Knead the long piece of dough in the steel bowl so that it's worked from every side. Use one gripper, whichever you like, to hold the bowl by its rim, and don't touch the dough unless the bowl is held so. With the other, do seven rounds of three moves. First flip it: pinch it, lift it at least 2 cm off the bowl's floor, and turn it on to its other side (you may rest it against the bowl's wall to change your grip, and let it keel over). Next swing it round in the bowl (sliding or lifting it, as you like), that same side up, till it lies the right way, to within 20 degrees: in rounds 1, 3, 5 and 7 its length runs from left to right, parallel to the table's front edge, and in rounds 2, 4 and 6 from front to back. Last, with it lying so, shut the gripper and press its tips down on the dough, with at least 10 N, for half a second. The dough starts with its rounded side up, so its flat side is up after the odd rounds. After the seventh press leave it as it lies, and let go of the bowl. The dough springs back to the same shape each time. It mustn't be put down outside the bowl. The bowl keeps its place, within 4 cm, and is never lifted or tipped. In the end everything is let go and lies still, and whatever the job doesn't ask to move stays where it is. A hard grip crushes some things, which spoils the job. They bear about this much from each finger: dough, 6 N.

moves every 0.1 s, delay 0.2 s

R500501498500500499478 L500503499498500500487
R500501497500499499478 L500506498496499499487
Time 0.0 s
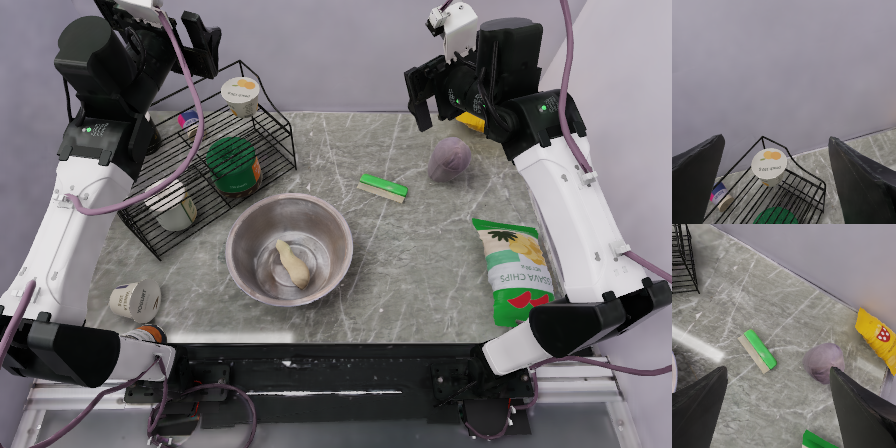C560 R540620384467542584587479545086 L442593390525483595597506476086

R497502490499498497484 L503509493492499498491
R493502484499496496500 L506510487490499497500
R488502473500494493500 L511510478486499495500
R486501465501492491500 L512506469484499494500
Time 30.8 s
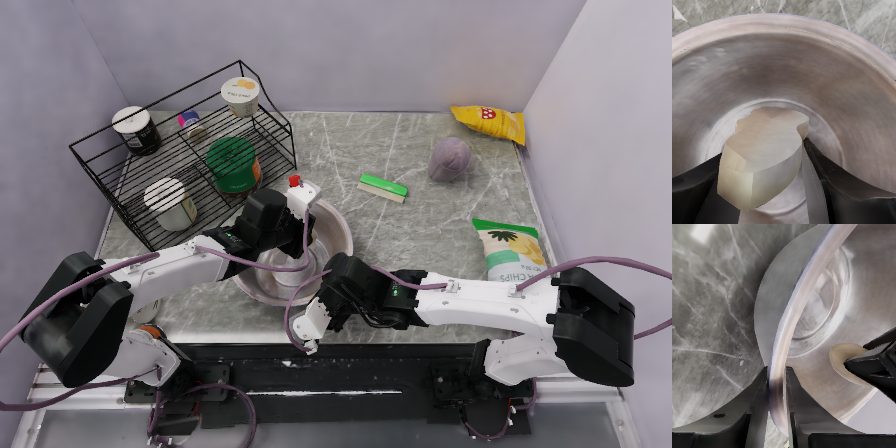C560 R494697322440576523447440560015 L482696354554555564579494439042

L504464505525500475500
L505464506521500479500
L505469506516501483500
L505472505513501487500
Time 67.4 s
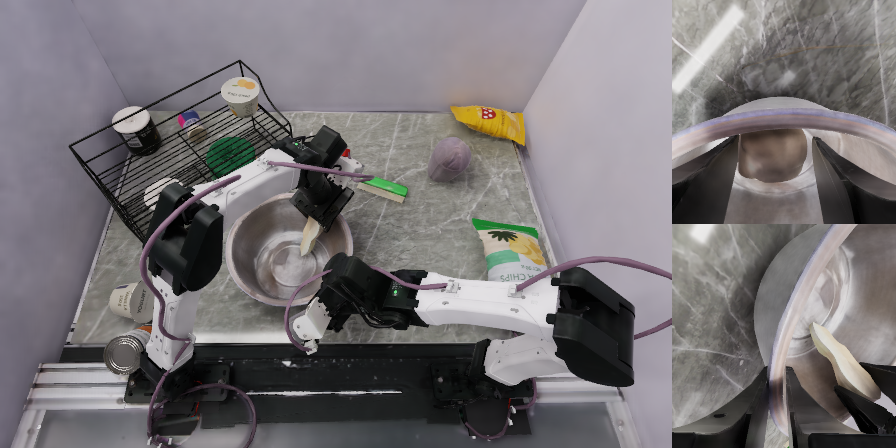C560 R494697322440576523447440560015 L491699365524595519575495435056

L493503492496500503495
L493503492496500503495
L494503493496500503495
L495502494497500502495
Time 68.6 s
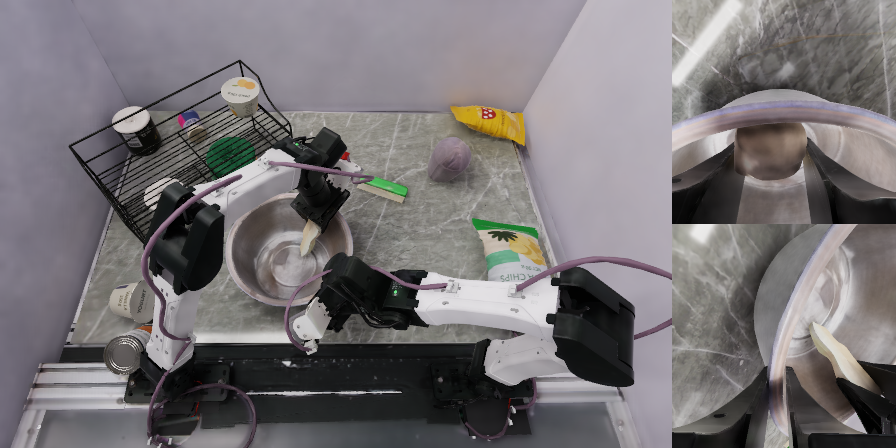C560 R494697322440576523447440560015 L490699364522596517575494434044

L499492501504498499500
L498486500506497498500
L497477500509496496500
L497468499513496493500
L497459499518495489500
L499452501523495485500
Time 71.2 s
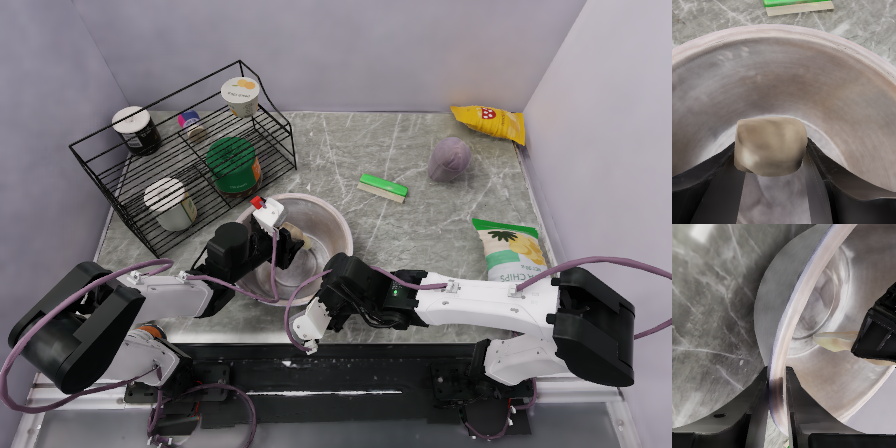C560 R494697322440576523447440560015 L477695354562527574578487439044

L503495500505500494500
L501496498504500496517
L501496497503500496517
L501495497503500496513
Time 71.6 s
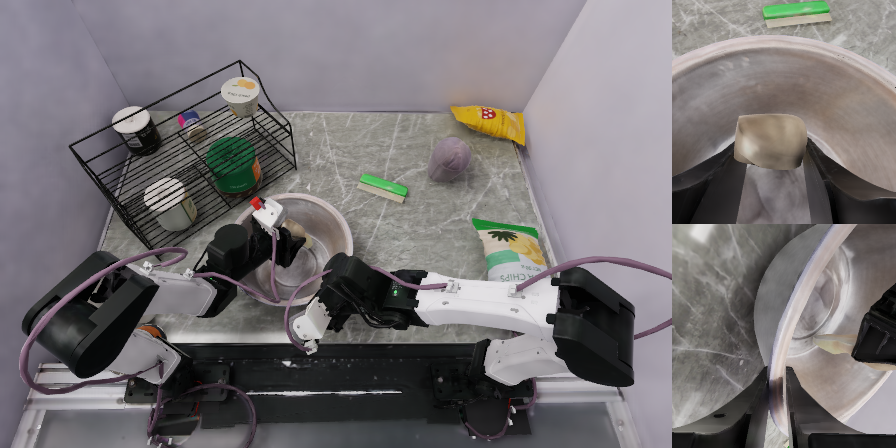C560 R494697322440576523447440560015 L478695355563523574578487438048

L501490498504500496500
L502487499505500495500
L502486499505500495500
L503485500506501495500
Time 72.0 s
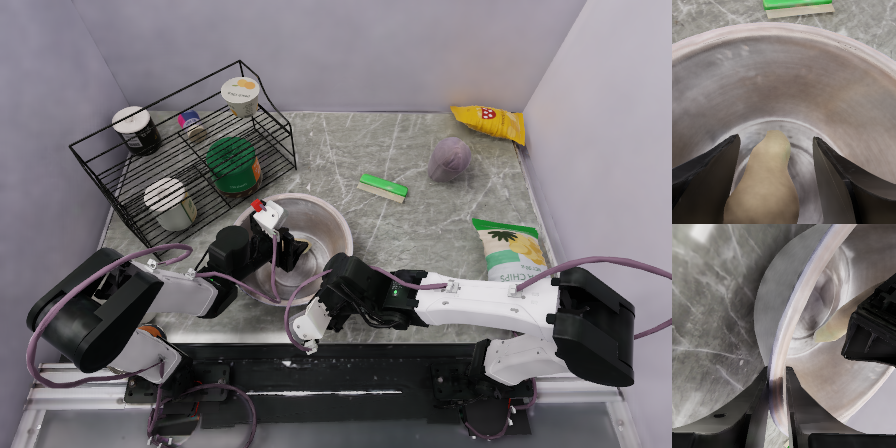C560 R494697322440576523447440560015 L478697354562525574578487439061

L502489500504501497513
L501494499501501499513
L499501496497501503510
L497506493493501507500
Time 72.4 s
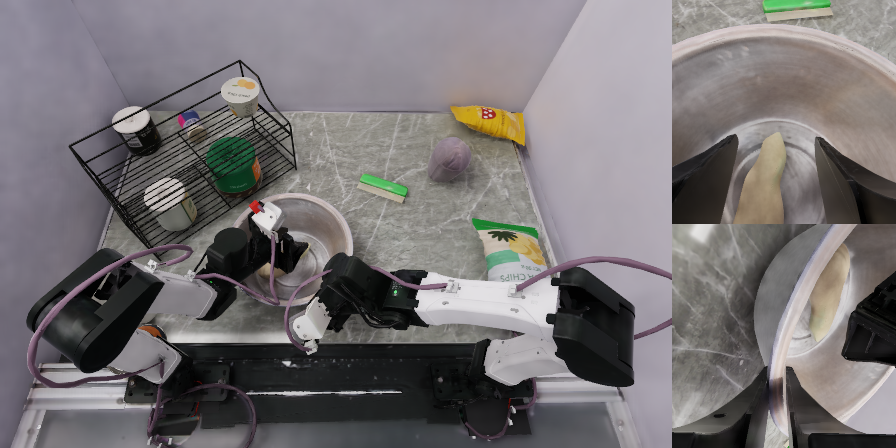C560 R494697322440576523447440560015 L478696354563523574578486439073

L495509490489501511500
L494512489487501514500
L493511489485502518500
L492513487483502521500
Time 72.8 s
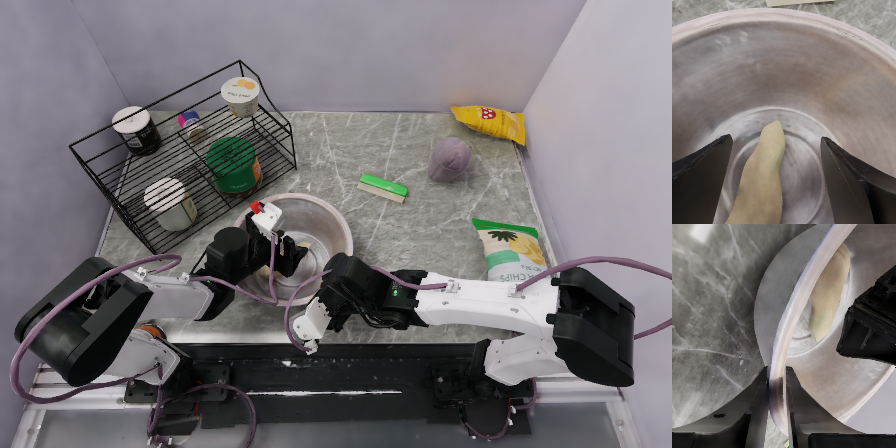C560 R494697322440576523447440560015 L476698352561532572579485440073

L491512485481503524500
L489512484481502525500
L489512486485502521500
L488511485485502521500
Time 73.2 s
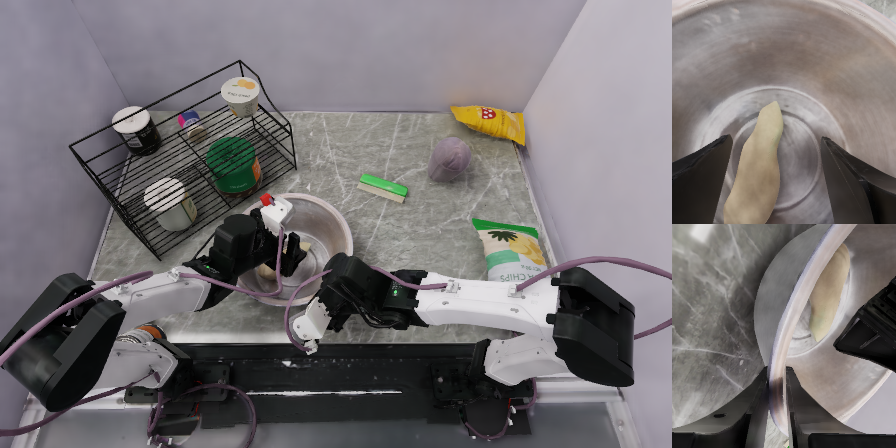C560 R494697322440576523447440560015 L476698350557551565579489440073

L487510484484502521500
L491504488485503521500
L493504489485503520500
L492509489486503519500
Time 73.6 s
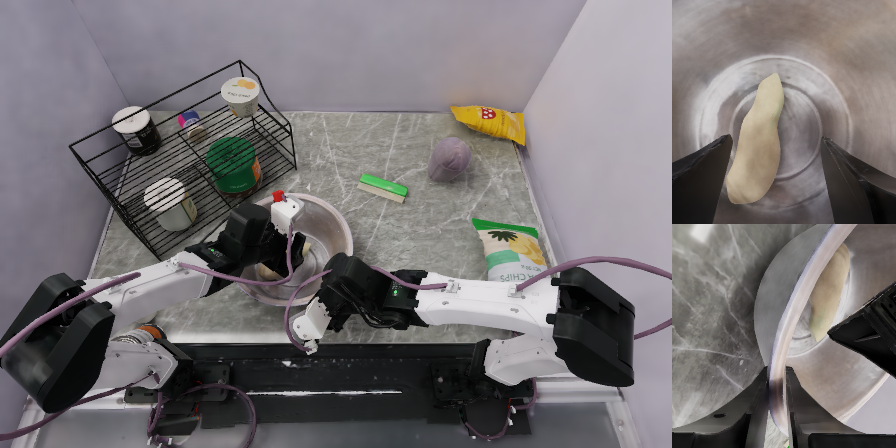C560 R494697322440576523447440560015 L475699347549567557580493440073

L491510488488503517500
L493506491491503513500
L495502494494503510500
L497500497497502507500
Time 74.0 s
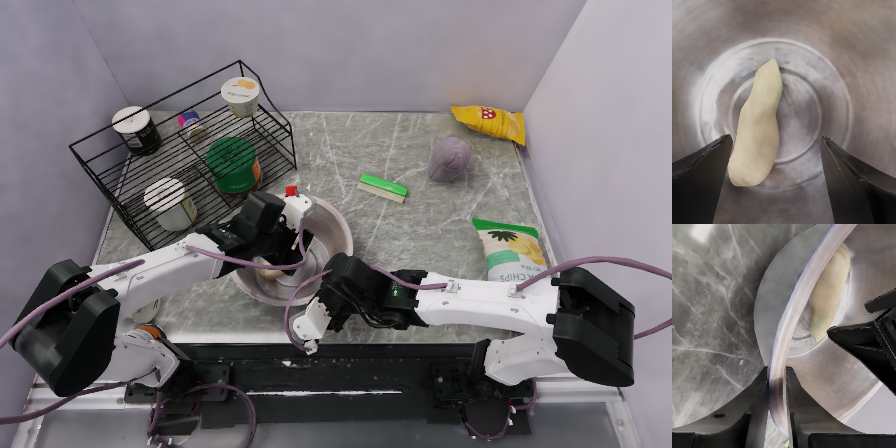C560 R494697322440576523447440560015 L475700346540578548580496440073

L497500498498502506500
L498500498499502505500
L498500499499502504500
L499499500500502504500
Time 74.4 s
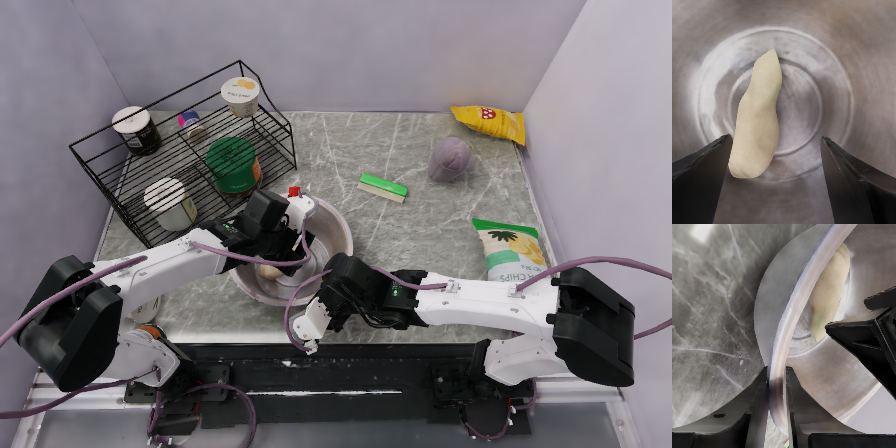C560 R494697322440576523447440560015 L474700345538580546580496439073

L499499500500502503500
hold
hold
hold
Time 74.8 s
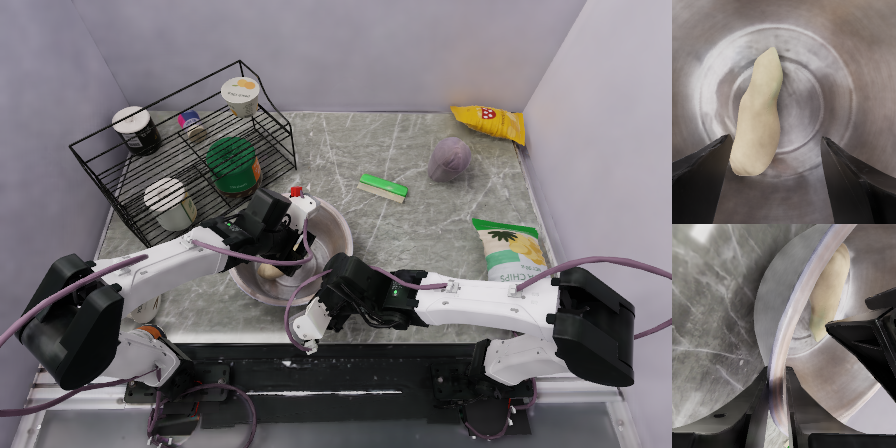C560 R494697322440576523447440560015 L474700345537581545579498438073

hold
hold
hold
L500500500500501500500
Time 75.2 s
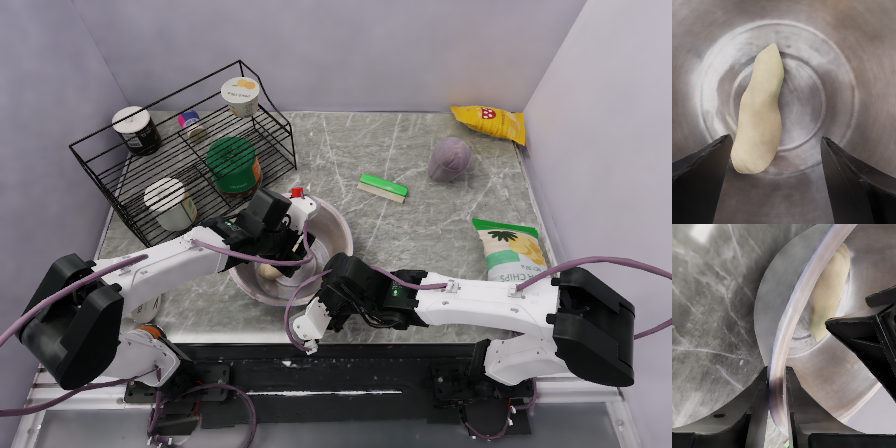C560 R494697322440576523447440560015 L474700345536582544578499438073

L500501499499503501500
L497503499498506502500
L494505498497509502500
L491508497497510502500
L489511497496511502500
L488515498496510502500
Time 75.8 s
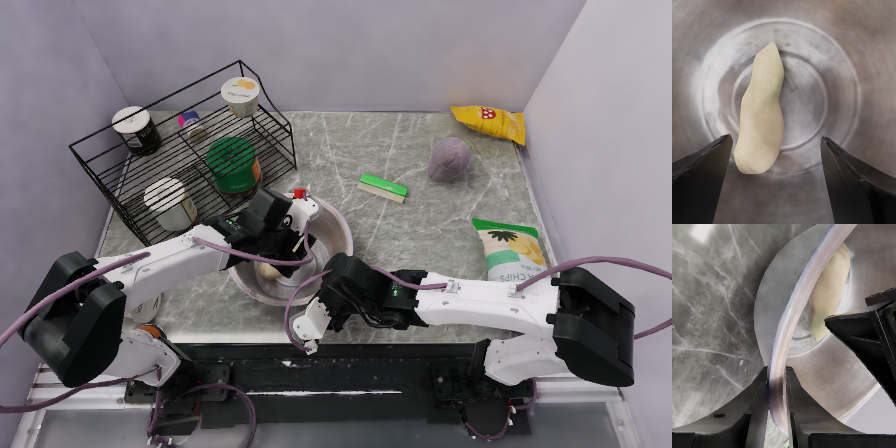C560 R494697322440576523447440560015 L473701345537583542574501433073

L487520497495510503500
L488524497495509502500
L489527496495507501500
L491527495496505500495
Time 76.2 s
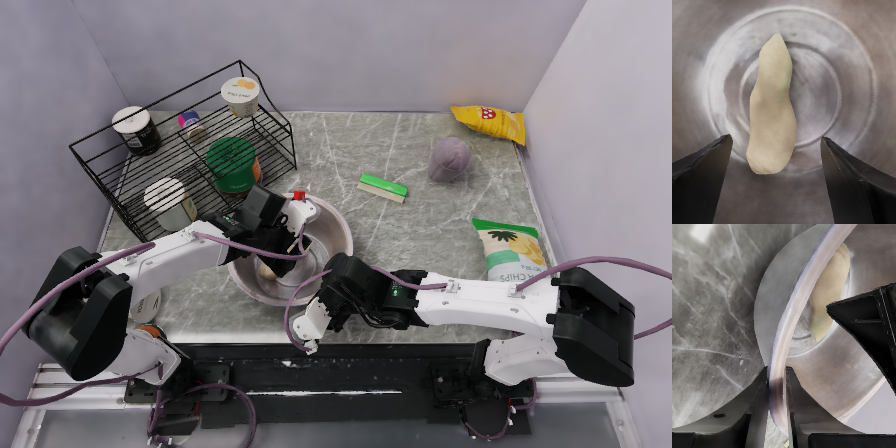C560 R494697322440576523447440560015 L470704346537585537568502427073

L494527495497503499495
L497522495498502498495
L498519496498501498495
L498516496498500498495
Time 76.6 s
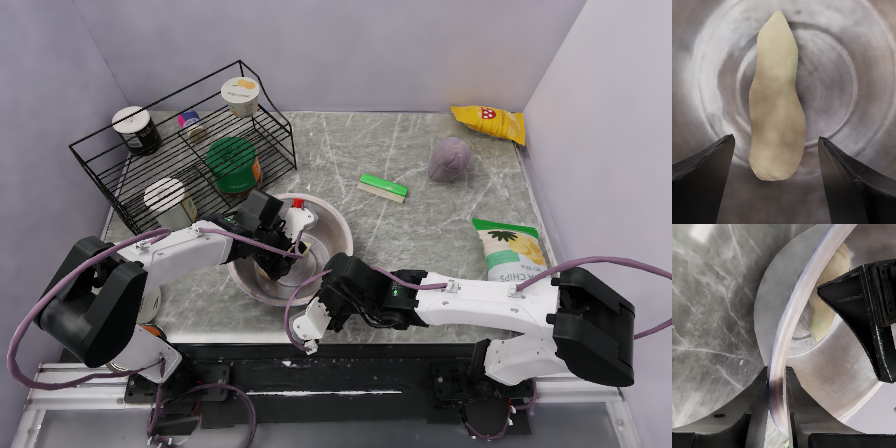C560 R494697322440576523447440560015 L468711345536587533566502425069

L498514495498500498495
L497511495498500498495
L497509495498500498495
L497507496498500498495
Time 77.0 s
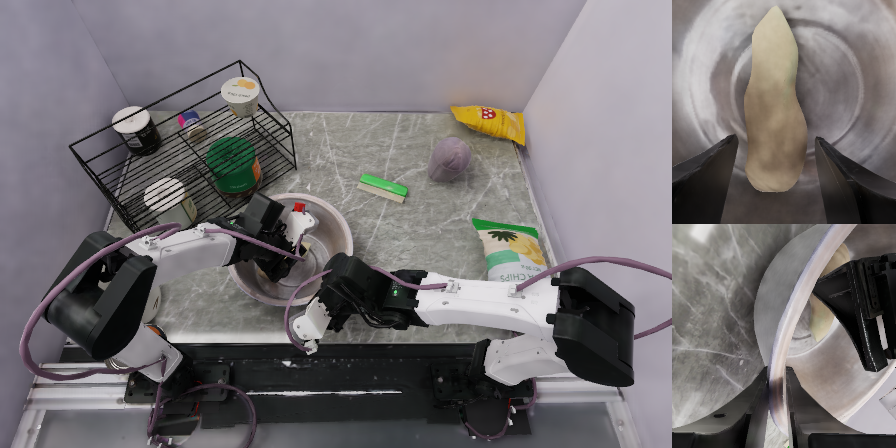C560 R494697322440576523447440560015 L468714345536588533565502424062

L497507495498500498495
L497507495498500498495
L497507495498500498495
L498506495498500498495
